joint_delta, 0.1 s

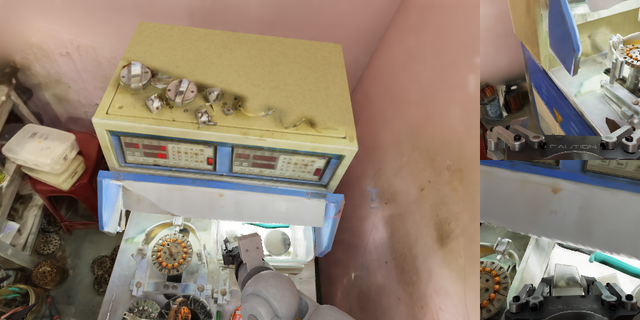R joints -107 -55 87 113 148 -23 37, 531 -8 230, 56 29 -78, 46 -89 0, 38. L joints 137 -50 -112 -121 -58 29 46, 300 460 188, 77 -29 -57, -36 -93 -3, 101. Camera 298 -23 979, 54 6 -84, 22 -97 7

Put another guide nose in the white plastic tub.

R504497494497499501493513
